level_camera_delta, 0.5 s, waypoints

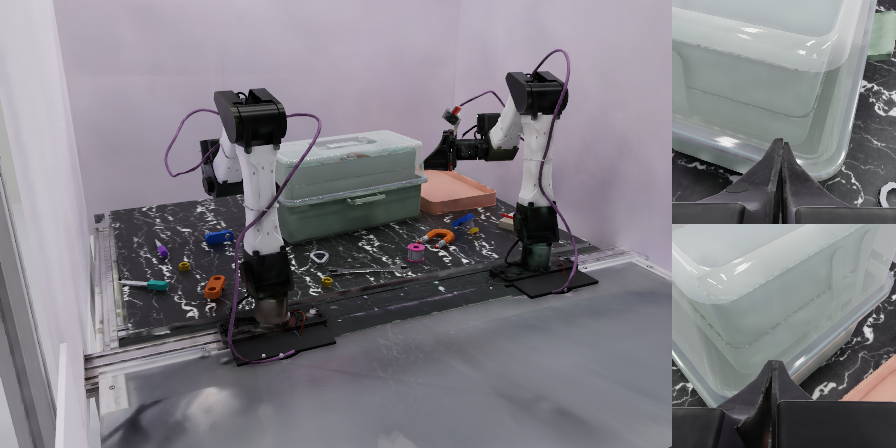R 242 434 1545, -97 9 24, 24 -1 97, 0. L -143 434 1335, 68 9 72, 73 -2 -68, 0. Camera 583, 0 37 93, 100 0 0

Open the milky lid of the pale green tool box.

R490501486499498500500 L509501503502500502500
